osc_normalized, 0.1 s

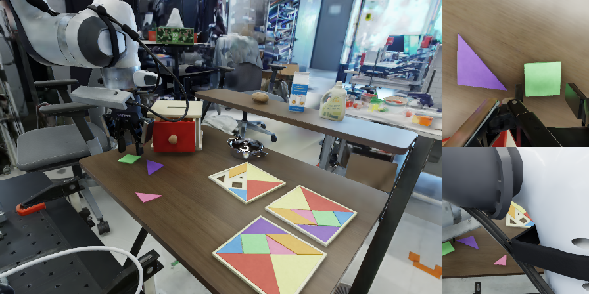R 514 247 25, 0 0 -100, -47 88 0, 52. Camera 249 -348 318, 65 64 -41, 71 -70 4

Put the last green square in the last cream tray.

[0.000, 0.000, 0.000, 0.000, 0.000, 0.000, -0.18]
